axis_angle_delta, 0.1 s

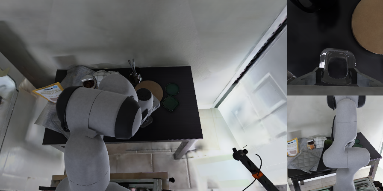R 401 -161 57, 0 0 -100, 63 -78 0, 49. Camera 1 -162 1105, 46 0 -89, 0 -100 0

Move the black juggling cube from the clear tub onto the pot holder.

position: 0.4 -0.1 -1.0; rotation: -0.97 0.23 -0.13 0.4; gripper: 4.2
